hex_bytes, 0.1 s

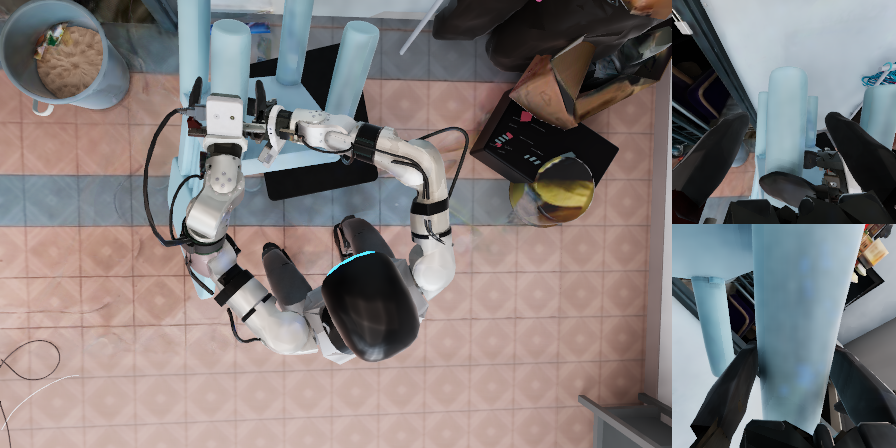R -121 836 157, -95 26 17, -31 -72 -62, 64. L -101 732 174, 1 36 93, 99 10 -5, 82. Camera 1801, 9 99 -5, 100 -9 0

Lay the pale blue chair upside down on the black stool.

800800800800800800B757FD7E78698057597FE00A
